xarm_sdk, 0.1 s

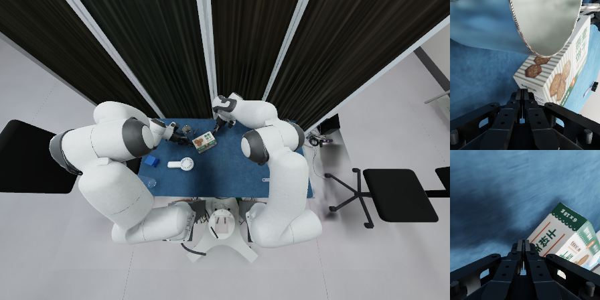R 559 71 25, -40 51 -77, -85 11 51, 1. L 460 231 27, -16 -75 -65, 3 -66 75, 1. Camera 99 -22 884, 35 0 -94, 2 -100 0
right.set_servo_cartesian([558.8, 71.0, 24.9, 146.1, 22.6, -112.1])
right.set_gripper_position(14)
left.set_servo_cartesian([460.2, 231.2, 27.4, 130.8, 7.5, -5.6])
left.set_gripper_position(11)

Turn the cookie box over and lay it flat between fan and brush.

right.set_servo_cartesian([557.8, 72.8, 26.6, 145.7, 23.0, -112.3])
right.set_gripper_position(5)
left.set_servo_cartesian([461.6, 231.0, 28.2, 130.9, 7.2, -5.3])
left.set_gripper_position(0)
